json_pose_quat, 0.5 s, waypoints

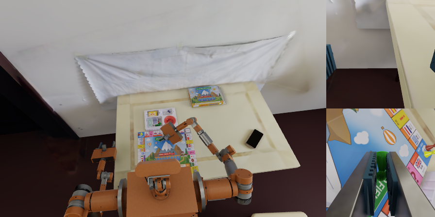R 462 -19 61, -7 73 -68, 66 55 51, 8. L 462 389 74, 92 0 -39, 1 -100 2, 88. Camera -147 -15 1348, 57 -3 -82, -9 -100 -3
{"right": {"position": [0.462, -0.019, 0.061], "rotation": [0.171, -0.310, -0.864, -0.359], "gripper": 0.008}, "left": {"position": [0.462, 0.389, 0.074], "rotation": [0.007, 0.833, 0.010, 0.553], "gripper": 0.088}}

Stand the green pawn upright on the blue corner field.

{"right": {"position": [0.489, 0.059, 0.071], "rotation": [-0.146, 0.008, -0.925, -0.352], "gripper": 0.003}, "left": {"position": [0.462, 0.389, 0.076]}}
